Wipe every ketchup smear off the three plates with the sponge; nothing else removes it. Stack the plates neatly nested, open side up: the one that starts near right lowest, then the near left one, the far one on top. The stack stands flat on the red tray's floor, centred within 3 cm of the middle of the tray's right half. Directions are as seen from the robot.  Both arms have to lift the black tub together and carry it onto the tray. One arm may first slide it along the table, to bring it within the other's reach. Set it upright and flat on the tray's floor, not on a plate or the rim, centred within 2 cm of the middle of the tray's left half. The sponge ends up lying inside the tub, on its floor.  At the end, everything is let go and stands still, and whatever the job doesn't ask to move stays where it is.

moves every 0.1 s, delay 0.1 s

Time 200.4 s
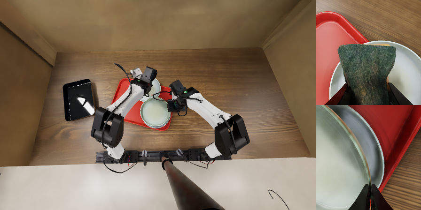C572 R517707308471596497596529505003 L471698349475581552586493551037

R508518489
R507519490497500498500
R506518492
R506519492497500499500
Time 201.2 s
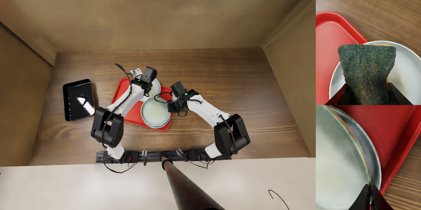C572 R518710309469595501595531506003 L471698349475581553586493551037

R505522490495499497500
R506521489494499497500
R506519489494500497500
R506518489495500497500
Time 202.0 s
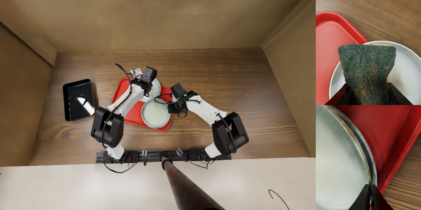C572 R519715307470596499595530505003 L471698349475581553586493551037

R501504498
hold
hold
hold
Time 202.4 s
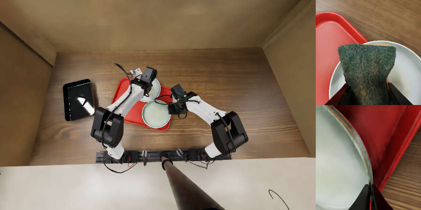C572 R519716307471596498596529505003 L471698349475582552586493551037

R500500500499500500522
R500500500499500500522
R500500500500500500512
hold
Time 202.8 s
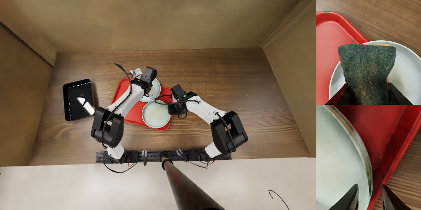C572 R519716306471596497596529505023 L471698349476582552586493551037

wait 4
R502486501
R504473501
R500464513504499501500
R492456529510498503500
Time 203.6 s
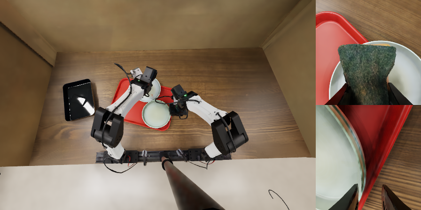C572 R521716304473596492596527503023 L471698349476581553586493551037

R487467540513497503500
R486480544514497501500
R487491545513497499500
R487498547512497498500
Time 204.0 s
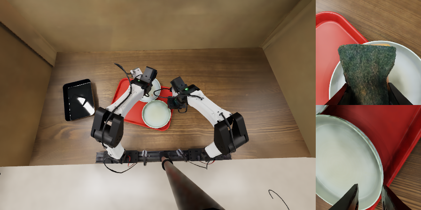C572 R517706314469595502595530508023 L471698349476581553586493551037

R487497547512497498500
R486496548513497499500
R486495549514497499500
R486495548513497498500
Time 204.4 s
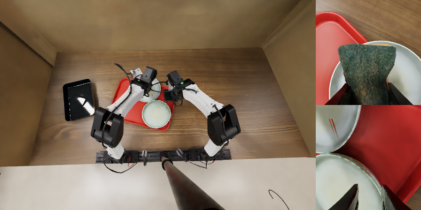C572 R513707326469595510595529513023 L471698349476581553586493551037

R492495534510498498500
R492495532510498498500 L500507501
R492495532509498499500 L500513501
R491495533509499499500 L499517500
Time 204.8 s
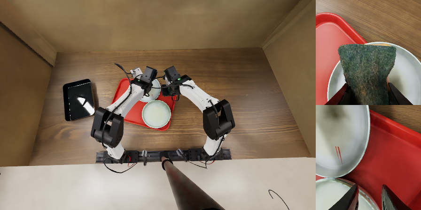C572 R509707338469593518594527519023 L472697350476581554586491551037

R493496529508499499500 L497524496496500501500
R494495526508499499500 L496529493495500502500
R494495524507499499500 L495532492494500503500
R495495521506499499500 L495533491493500503500
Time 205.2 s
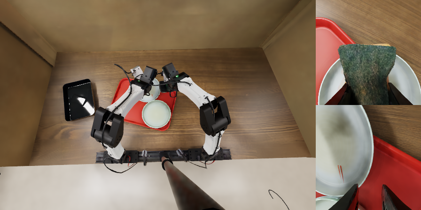C572 R506707344469592523594526522023 L473697352478579558585486550037

R497495517505500499500 L494532491493500503500
R497495516505500499500 L494532490492500504500
R496494517506500499500 L494533490492500504500
R495494518506500499500 L494533491492500504500
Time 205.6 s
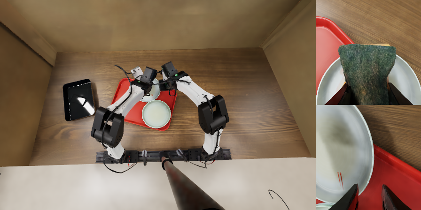C572 R505707347469592525594525524023 L473698352479578558585486550037

R496495518506500499500 L494533491492500504500
R496496515505500499500 L494532490492500504500
R497496512504500499500 L494530490492500504500
R497495511503500500500 L494529490492500504500
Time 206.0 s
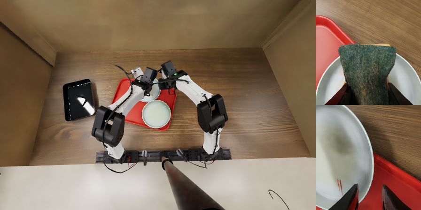C572 R505707349469591527594524524023 L473699352478578558585486550037

R497494510503500500500 L494529490493500504500
R498495509503500500500 L494528490493500504500
R498495508503500500500 L495523492494500503500
R499497507 L496512496496500502500
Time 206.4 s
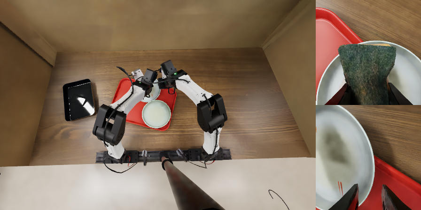C572 R504707350469591528594524525023 L472704350477580555586490551037

R499498505 L498504498
R500499503 L499502498
L499501499
L499501499
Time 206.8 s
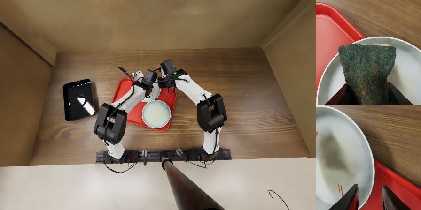C572 R504706352469591529594524525023 L472706350476581553586492551037

hold
hold
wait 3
R500508503 L504509501
R499515505 L506516502
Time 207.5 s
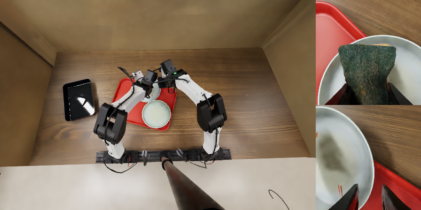C572 R504706352469590530594524525023 L472706349476582553586493551037

R500517503 L506517502
R499517500 L504516500
R498514500 L504513501
R498514499 L503512502
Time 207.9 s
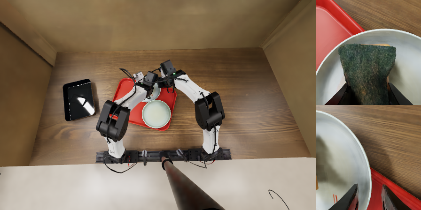C572 R503710355469590531594524525023 L473712350476582552586494550037

R498513498 L502511501
R498510498 L502510501
R498508498 L502509501
R498507498 L502509501
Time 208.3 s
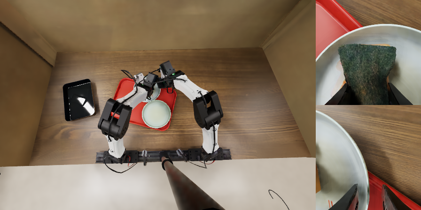C572 R503713355469590530594524525023 L473715351476582552586494550037

R498506498 L502509501
R498504498499500499495 L502507500
R498503497499500500495 L501506499
R498502498499500500492 L501506498
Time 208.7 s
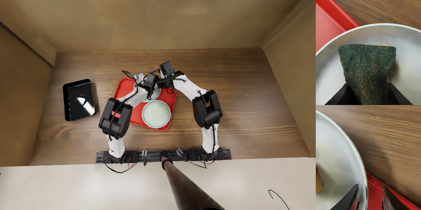C572 R503715355470590530594523525020 L473716351476582553586493550037

R498502497499500500492 L501506498
R498502497499500500493 L501506498
R498501497 L500506498
R499501498 L500505498
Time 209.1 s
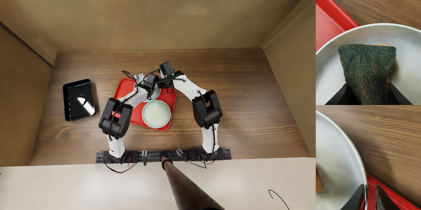C572 R503715355470590530594523525011 L473716351476581553586492550037

R499501498 L500505498
R500501498 L500504498
R500501499500500500495 L500504498
R500501499500500500495 L500504498
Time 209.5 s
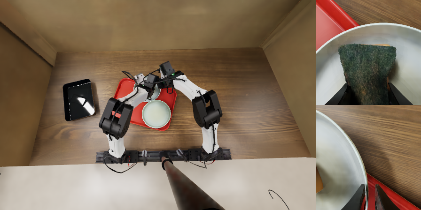C572 R503715355470590530594523525010 L474717351476581554586492551037

R501502499500501499495 L499504498
R502502499 L499504498
R502502499 L499503498
R502502499 L499503498
R502502499 L499504498
R502502499500501499506 L499504498
R502502499 L499503498
R502502499 L500503498
R502502499 L499503498
R502502499 L500503498
R502502499 L499503498
R502502499 L499503498
R502502499 L500503498
R502502499 L497501501
R502502499 L494500505
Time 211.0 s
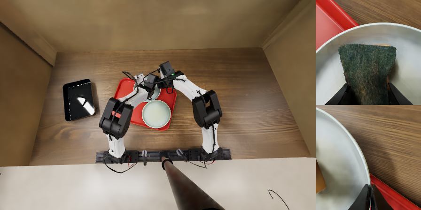C572 R502715355469590530593524526003 L474717351476581554586492551037

R502502499 L491501498
R502502499 L490502491
R502502499 L486503485
R502502499 L483503479
R502502499 L489503477497504502500
R502502499 L495504477497508503500
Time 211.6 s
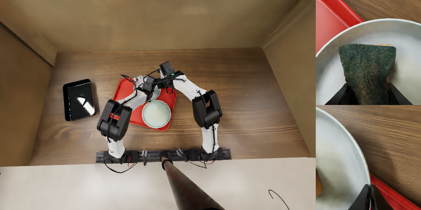C572 R502715355469590530593524526003 L472717349477579556586489551037

R502502499 L506503481497510503500
R502502499 L515502485497512503500
R502502499 L521501488497512503500
R502502499 L527501488496514502500
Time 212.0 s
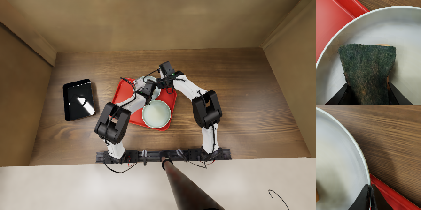C572 R502715355469590530593524526003 L472717345477579557588491547037

R502502499 L531501488496515501500
R503502499 L534501489496515500500
R502502499 L517500501497512499500
R502502499 L499499514497509499500
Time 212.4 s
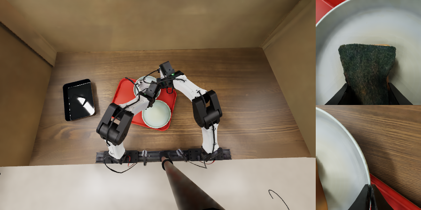C572 R502715355469590530593524526003 L477717343479578559591494540037

R502502499 L495499516497508498500
R502502499 L494493518498506498500
R502502499 L492487518498504498500
R502502498 L493472515499503499500
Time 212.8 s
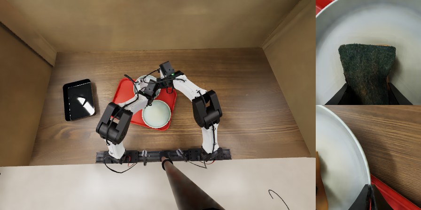C572 R502714355469590530594524526003 L477717345484580558594495534037

R502502498 L494458513
R502502499 L496454513503501499500
R502502499 L497441514507501497500
R502502499 L496428517509501496500
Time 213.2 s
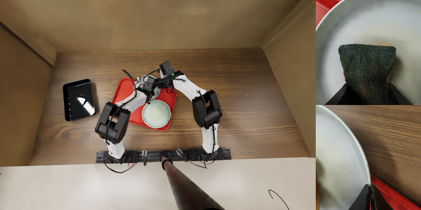C572 R502714355469590530594524526003 L475716344482585550595500532037

R502502499 L498431520511500496500
R502502498 L499433522513500495500
R502502498 L486442515511501496500
R502502498 L472445510509501497500
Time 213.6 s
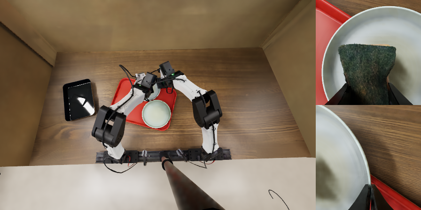C572 R502714355469590530594524525003 L475707345483585550595500532037

R500498501498500499500 L461449508509501497500
R499495504497500500500 L458458503507502498500
R497481508494500501500 L458469499505503499500
R492470512492499504500 L458473498505504499500
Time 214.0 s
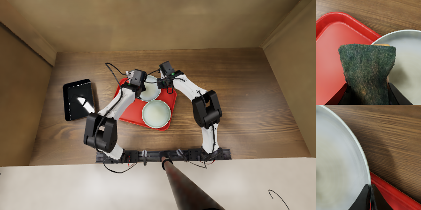C572 R503715354471591528594523524002 L464700345484584551594497534037

R492463505493499507500 L459472499506504499500
R494460498495499510500 L459469500507505499500
R498468484498499510500 L459468501507505500500
R501471475501499510500 L458469501507505500500
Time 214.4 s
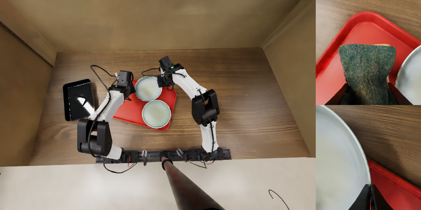C572 R505711352475596516596521520002 L447701341484586548594498535037

R504472467503499509500 L459470501507505500500
R504475464503499509500 L459471500507506501500
R504478463502499508500 L459471500507506501500
R504481463501499508500 L459471500507506501500
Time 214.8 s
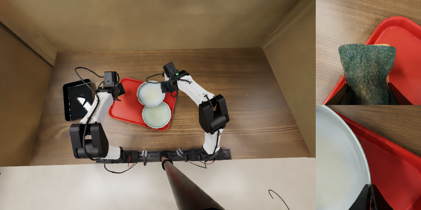C572 R510709342474595516595523519002 L435701339484587546594498535037

R503481463502498508500 L459471499507506501500
R501481463503498508500 L459471499507506502500
R500482462502497508500 L459471499507506502500
R498483466502497508500 L458470500507506503500
